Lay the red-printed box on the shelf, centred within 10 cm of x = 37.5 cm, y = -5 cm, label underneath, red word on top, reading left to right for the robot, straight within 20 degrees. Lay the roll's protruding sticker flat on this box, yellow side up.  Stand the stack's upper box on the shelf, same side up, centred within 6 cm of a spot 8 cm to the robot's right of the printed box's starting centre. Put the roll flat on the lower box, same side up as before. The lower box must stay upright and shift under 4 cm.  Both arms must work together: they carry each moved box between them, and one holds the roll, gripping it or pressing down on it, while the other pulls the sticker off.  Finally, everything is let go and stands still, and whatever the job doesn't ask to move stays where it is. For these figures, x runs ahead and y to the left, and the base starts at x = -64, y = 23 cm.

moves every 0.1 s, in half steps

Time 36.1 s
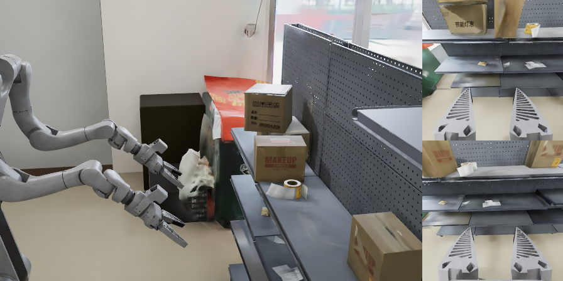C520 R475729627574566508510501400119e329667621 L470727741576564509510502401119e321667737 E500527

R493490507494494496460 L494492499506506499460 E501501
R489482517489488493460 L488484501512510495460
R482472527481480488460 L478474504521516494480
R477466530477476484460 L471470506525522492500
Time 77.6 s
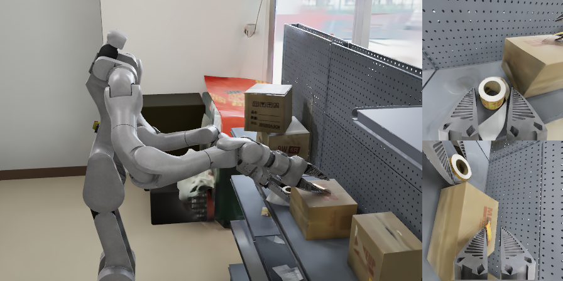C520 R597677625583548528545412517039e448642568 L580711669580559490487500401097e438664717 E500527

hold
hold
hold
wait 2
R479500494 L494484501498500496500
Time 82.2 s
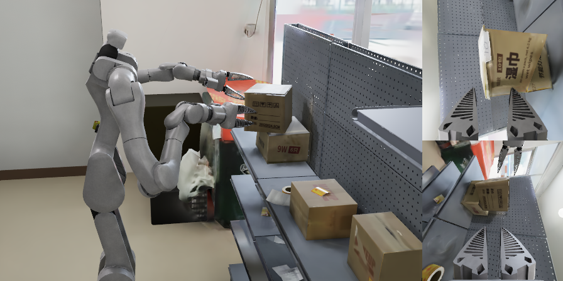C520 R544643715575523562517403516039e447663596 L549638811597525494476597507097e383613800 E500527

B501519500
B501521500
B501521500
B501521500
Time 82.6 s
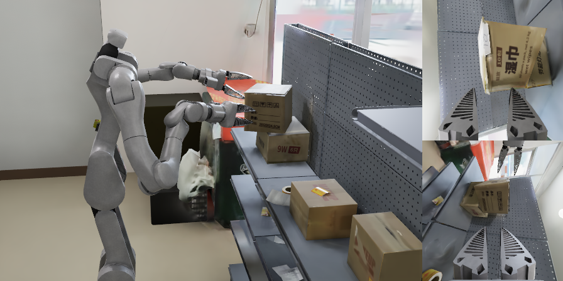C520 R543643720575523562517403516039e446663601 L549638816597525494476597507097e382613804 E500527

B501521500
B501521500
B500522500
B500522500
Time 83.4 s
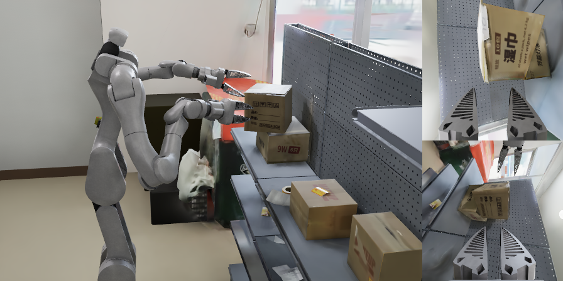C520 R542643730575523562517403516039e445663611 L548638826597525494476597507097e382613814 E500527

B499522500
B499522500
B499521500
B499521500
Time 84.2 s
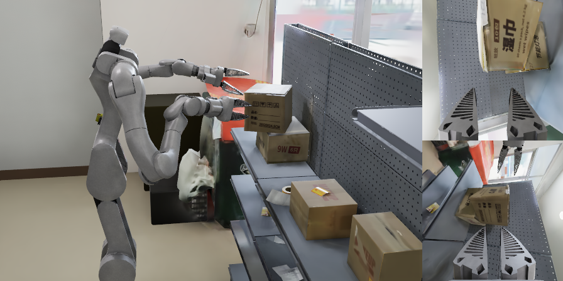C520 R541643739575523562517403516039e445663620 L547638835597525494476597507097e381613824 E500527

B498522500
B498517500
B498512500
B499507500
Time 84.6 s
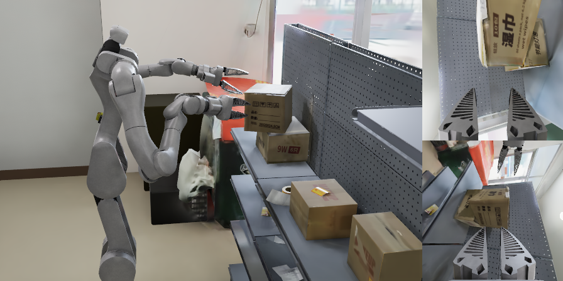C520 R541643743575523562517403516039e444663624 L547638839597525494476597507097e380613828 E500527

hold
hold
hold
hold
R507502507502500498461 L513504493500506500494
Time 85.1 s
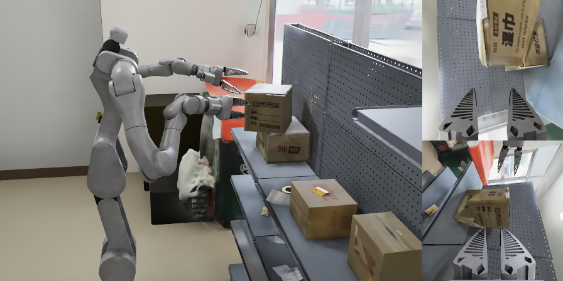C520 R541643744575523562517403516029e444663625 L547639840597525494475597507096e381613829 E500527

R515504514502500498461 L524508487500510500494
R523508525500500500481 L539508478500516498488
R529506531 L549508473498518498489
R536504536 L562508469500522498493
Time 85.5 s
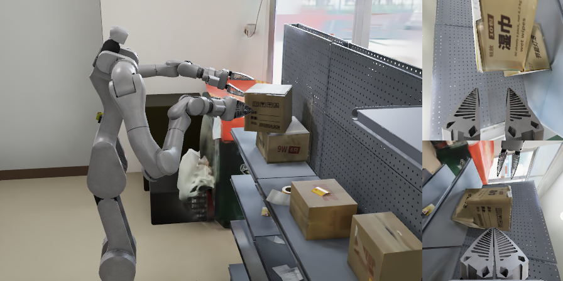C520 R546646748576523561517403516000e446664630 L555644835595526483476597509080e392609832 E500527

R540506541 L568506466500526498500
R543504545 L574500466502528498500
R543506545 L580492469502528496500e636464508
R545504549 L584476471505526493500e625532498
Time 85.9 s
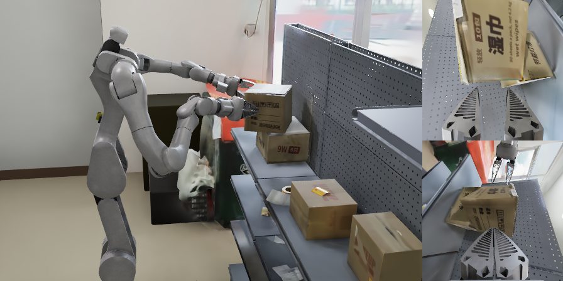C520 R554649756576523561517403516000e451664638 L565653828590529467474596514080e413601835 E500527

R546506552 L598468455501530488500e640570490
R531498546 L581464443499526490500e610560489
R518494538 L563460429497522490500e578540491
R510492533 L536452436497512490500e529518495
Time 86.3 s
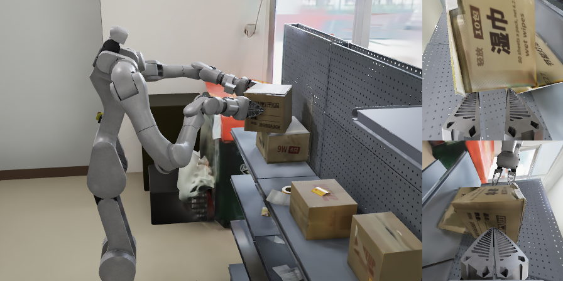C520 R560650764575523561517403516000e455664645 L575652821586526457479596517080e426609834 E500527

R509490529 L503474458498504496500
R502480518 L489490473
R495470511 L485482472496504500500
R489452505 L486456464496506498500
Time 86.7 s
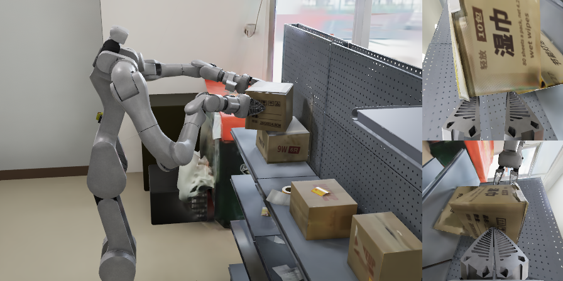C520 R561648766576524560517403516000e457663648 L575648820587526459480596518080e424608834 E500527

R488438499 L487446458496508500500e482502502
R492444499 L489452458496508500500e486512498
R496458500 L488468460494508497500
R496474504 L490482465494506497500
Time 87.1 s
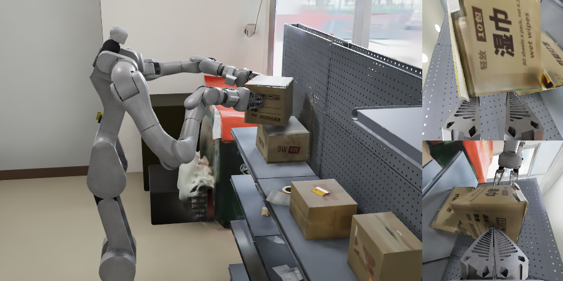C520 R560640764576524560517403516000e460662649 L575641819587526459480596518080e421608834 E500527

R495482506 L492488467494506499500
R495488506 L490494467496508500500
R495488507 L492490469496508498500
R495490507 L492490469496508498500
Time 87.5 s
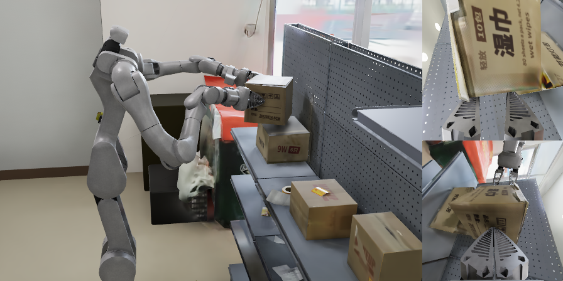C520 R560640765576523561517403516000e460662649 L574641819588526460479596517080e420608834 E500527

R495490507 L492490469496508498500
R495490507 L492490469496508498500
R495490507 L490490469496508498500
R495490507 L490492469496508498500
R495490507 L490492469496508498500
R495490507 L492490469496508498500
R495490507 L492490469496508498500
R495490507 L492490469496508498500
R497490488 L492490451496506498500
R502490468502502500500 L494492433496504498500
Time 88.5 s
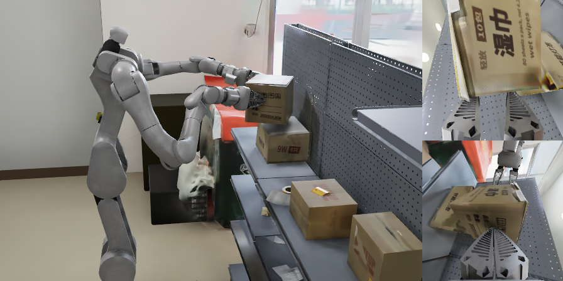C520 R561639762577523560517403515000e460662647 L575639816588525460480596517080e419609834 E500527

R505496444500506500500 L494500411496502500500
R509498427500510502500 L496504399496500502500e473542493
R515500407500512502500 L496504379496498502500e473552491
R516500399500514502500 L497504369496496500500
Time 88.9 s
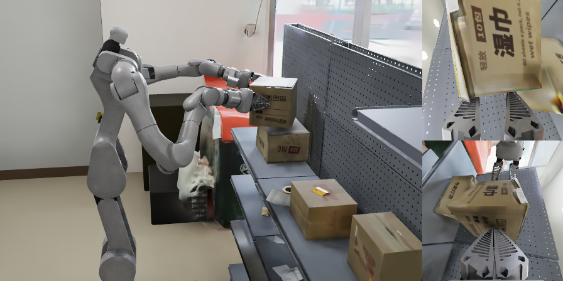C520 R564638745581524553519403514000e458662639 L576639800590526465479596516080e415615833 E500527

R517502391498514504500 L498504363496496500500
R518500385498514504500 L499502357496496500500
R518502385500516502500 L501498355498496498500
R518502385500516502500 L503490355498494498500
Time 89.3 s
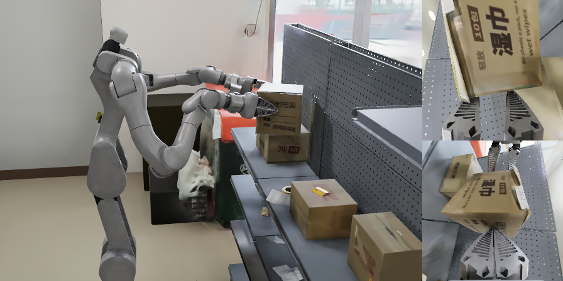C520 R570639721587526542523404513000e454661627 L578642777592526472477596515080e418624830 E500527

R515508387500514504500 L503490357496494498500
R515512389500514502500 L503488357496496496500
R516530395500514502500 L506506362496496496500
R516544399500514504500e456482443 L508518366496494498500
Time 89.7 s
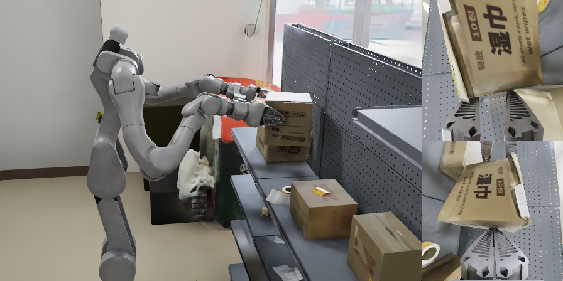C520 R574642696591528531526404510000e447658616 L579647753594526479477596514080e430636822 E500527

R509576425498510504500 L505550390
R506598446498506502500 L503574410494500497500
R499622478 L498610445
R492630501 L496626467
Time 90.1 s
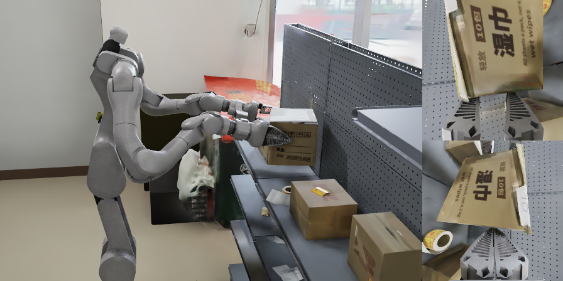C520 R577661685593528525526404510000e436658611 L581662742595524481478597512080e435647812 E500527

R488634513 L494632481
R490632513 L492630483
R492600515 L492600481
R492570513 L492572481
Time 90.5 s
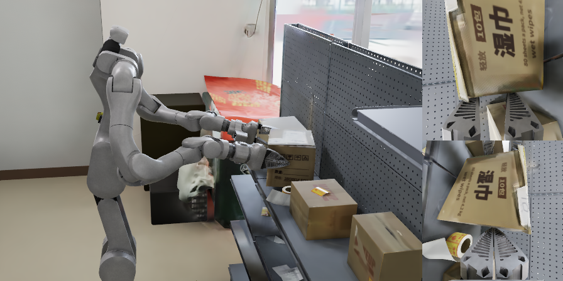C520 R577683685592529526527404510000e429660613 L581684742595524482478597512080e432651808 E500527

R494536513 L494538481
R492522513 L492524481
R493506495 L493508493
R489502475 L491502507
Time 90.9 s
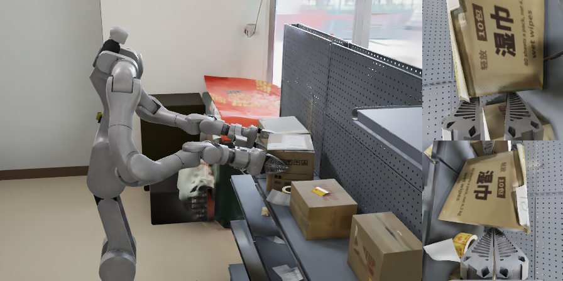C520 R576687684592529527528404510000e427659612 L580687742595524480478597512080e431652808 E500527

R481484455 L455490509
R474470447 L416484508
R468466448 L397488506e431476540
R465468452 L394490508e431470540
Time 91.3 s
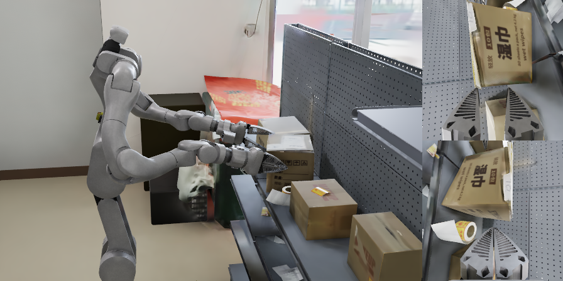C520 R572680673592529527527404510000e422653604 L566682743595524479478597511080e421648814 E500527

R467474458 L407490507
R470480464 L417490506
R476488477 L439496505
R482492486 L457500503
